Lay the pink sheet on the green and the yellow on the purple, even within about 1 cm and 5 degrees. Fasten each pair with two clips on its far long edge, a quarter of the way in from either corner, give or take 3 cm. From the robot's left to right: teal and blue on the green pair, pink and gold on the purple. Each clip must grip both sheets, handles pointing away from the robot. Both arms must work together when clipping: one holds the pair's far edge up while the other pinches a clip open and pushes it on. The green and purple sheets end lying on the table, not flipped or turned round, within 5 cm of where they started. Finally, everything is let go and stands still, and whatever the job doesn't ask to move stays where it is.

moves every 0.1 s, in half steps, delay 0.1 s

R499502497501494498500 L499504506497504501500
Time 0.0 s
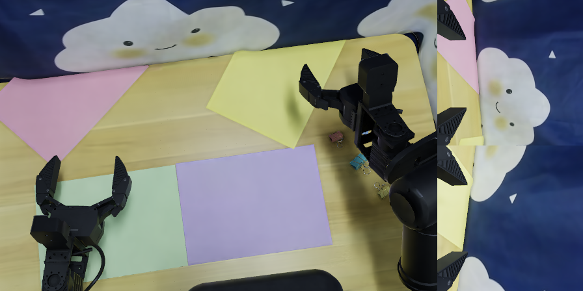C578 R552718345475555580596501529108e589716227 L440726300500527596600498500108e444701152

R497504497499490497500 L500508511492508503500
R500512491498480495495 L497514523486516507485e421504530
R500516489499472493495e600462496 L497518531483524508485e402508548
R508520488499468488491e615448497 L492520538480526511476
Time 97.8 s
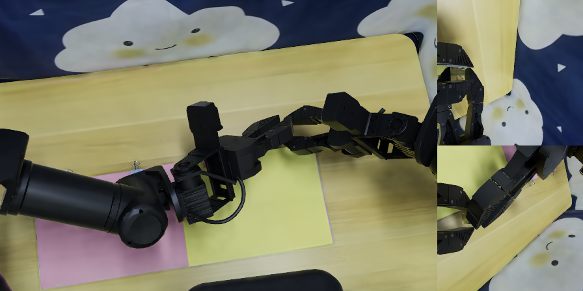C578 R533733311438576519529500596034e639659249 L532727313562555555575438477022e415660267

R505504498 L490496507500500500506
R507504499 L483490508
R509506500 L474480510500500500490
R510508498 L471472507500502500489
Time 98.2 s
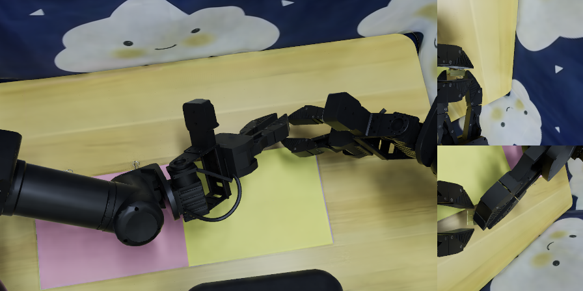C578 R533733310438576518529501596036e639659248 L529725314563556555575438476018e412658266

R515514496500496500500 L478470501502510501490
R518516495500490500500 L487472494503520503493
R523524493501480503500 L497478488503528503493
R526526492500472504500 L503480484503534503493
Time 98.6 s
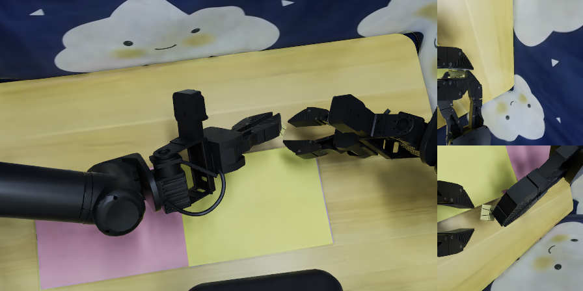C578 R535735309435575515523501597037e640658247 L527720312568556547572439467014e407651262

R533534490498470504500 L505486485503532503490
R527528494500472504500 L502486490505528504490
R519524496501480503500 L501492492503520503490
R515518496501484503496 L502492495504516502490
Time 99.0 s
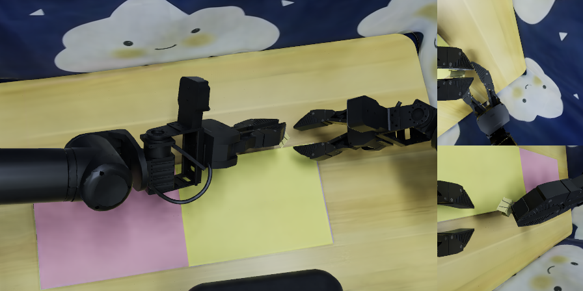C578 R540739308431573501502501600037e640658247 L528717308576556531564441451014e406643262

R514516493501484503500 L504494491502516501490
R513516495499484502500 L501494494501514503490
R511516494499484502500 L502494495503514503490
R509510500502492501500 L501496498502510501490
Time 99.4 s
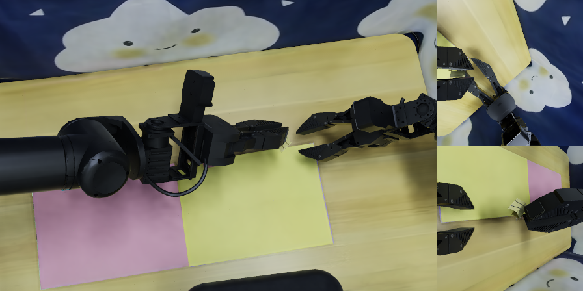C578 R542742306430571492490500599033e639661247 L529716305579557523558442443014e407640262

R509508500502492501500 L501496498502508501490
R509510495501488503500 L502496495501510503490
R507510499500492500500 L502496496502508501490
R504506500 L498498504
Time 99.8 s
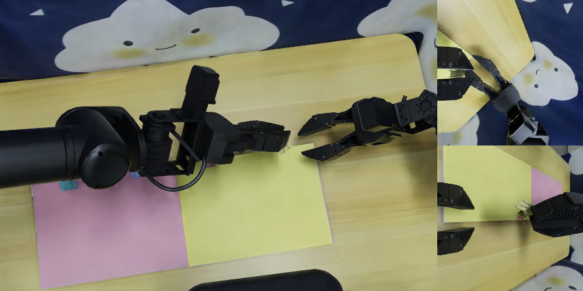C578 R543743306430570488483500599033e638663248 L530715304580557517554443438014e408638263

hold
hold
hold
hold
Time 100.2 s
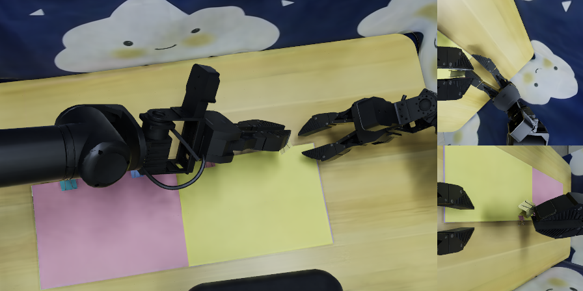C578 R543743306430570488483500598033e638664248 L530715304581557517553443438014e408638263

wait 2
R502512501 L502502501500502500490
R501522503 L503504499501506503490
R498532499 L504508495501516503490
R499536497 L507508494502524501490
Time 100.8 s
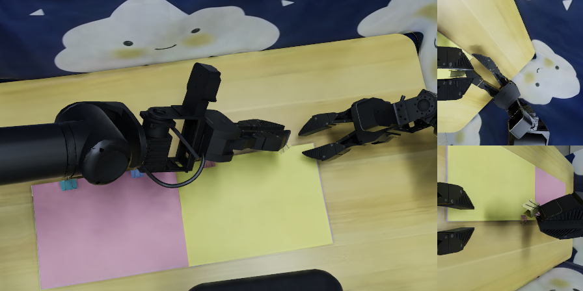C578 R544746307430571488482499598033e637666248 L530716303581557514551443436014e409637264

R500530496 L506512501503524503490
R499522497 L506514501503524503490
R498512499498500499467 L507512499504526502490
R499506497498500499467 L505514498503526503490
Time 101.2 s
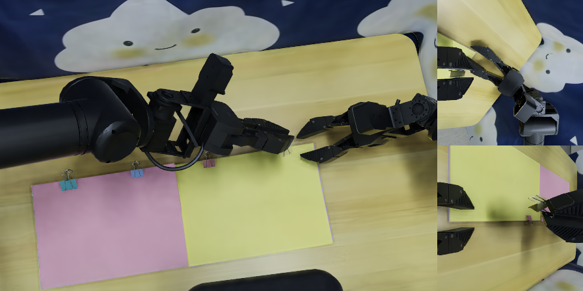C578 R544751306430571488482500598028e636669248 L532718302581558500539445426014e415636267

R499488497500500500477 L505514498503526503490
R502474496500500500492 L507512499503526503490
R501450492500500500492 L507514499503524503490
R500432489502500501492 L507512499503522503490
